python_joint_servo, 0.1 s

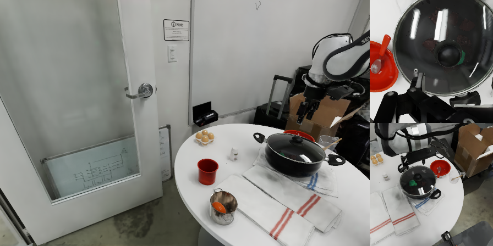R joints -23 34 11 -112 -10 146 -6, 604 -129 241, 0 0 -100, 0 100 0, 84. Camera 328 713 595, 72 -51 -46, -57 -82 2
arm.servo_j([-0.397, 0.589, 0.185, -1.954, -0.180, 2.544, -0.111])
arm.gripper.move(0.084)

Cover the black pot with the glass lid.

finish()
